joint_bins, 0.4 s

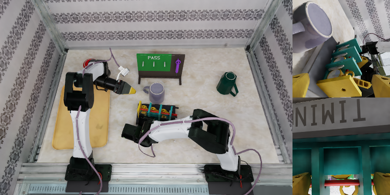R joints 74 116 72 -37 59 -98, 247 15 76, 85 -18 -50, 23 97 3, 73. L joints -5 131 96 -85 74 60, 352 113 120, -22 -94 -24, -51 -10 85, 73. Camera -185 17 963, 51 3 -86, 1 -100 -3

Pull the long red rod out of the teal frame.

134 118 123 128 127 131 202 129 107 100 151 121 139 201
